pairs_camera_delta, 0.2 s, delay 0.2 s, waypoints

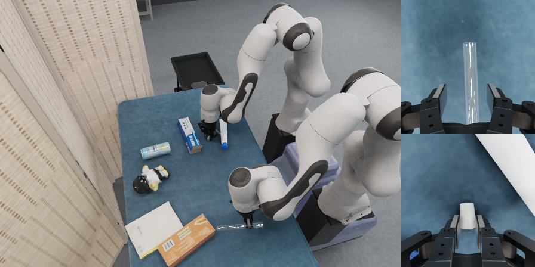R 44 18 1422, 1 65 76, 80 46 -39, 18. L 193 344 1079, 21 63 75, 4 76 -65, 45. Camera 1116, 0 -65 -76

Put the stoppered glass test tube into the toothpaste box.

R: position x=+0 y=+0 z=+0 rotation rx=+0.2 ry=-0.5 rz=-0.2 grip=-18 | L: position x=-11 y=+3 z=-6 rotation rx=-0.2 ry=-0.7 rz=-0.8 grip=+1
